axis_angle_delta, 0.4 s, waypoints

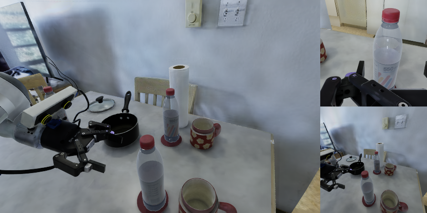R 460 -201 177, 32 -90 -31, -94 -34 0, 88. Camera 283 -453 452, 74 47 -48, 50 -86 -7

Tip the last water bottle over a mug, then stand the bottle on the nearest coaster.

done
